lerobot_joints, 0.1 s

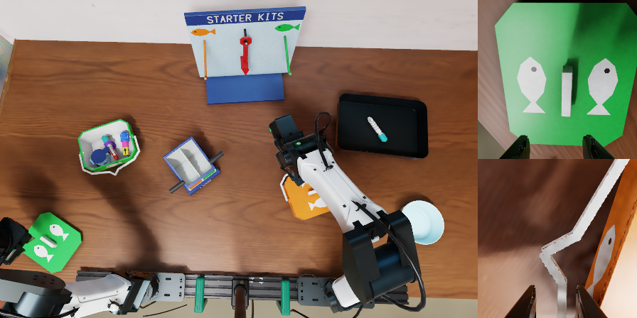R joints 25 108 72 -51 12 78, 332 -148 60, 11 -17 -98, -82 -57 1, 20. L joints 69 101 73 -62 -2 8, 105 553 103, -4 3 -100, 87 -49 -5, 30. Camera 145 6 874, 25 1 -97, 3 -100 0
{"right_j1.pos": 24.5, "right_j2.pos": 108.4, "right_j3.pos": 71.9, "right_j4.pos": -51.5, "right_j5.pos": 12.0, "right_j6.pos": 77.6, "right_grip.pos": 21, "left_j1.pos": 69.1, "left_j2.pos": 100.8, "left_j3.pos": 73.0, "left_j4.pos": -62.3, "left_j5.pos": -1.9, "left_j6.pos": 8.1, "left_grip.pos": 31}

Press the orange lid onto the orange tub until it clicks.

{"right_j1.pos": 24.5, "right_j2.pos": 108.4, "right_j3.pos": 71.9, "right_j4.pos": -51.5, "right_j5.pos": 12.0, "right_j6.pos": 77.6, "right_grip.pos": 20, "left_j1.pos": 69.9, "left_j2.pos": 100.5, "left_j3.pos": 71.4, "left_j4.pos": -62.1, "left_j5.pos": 0.4, "left_j6.pos": 9.4, "left_grip.pos": 31}
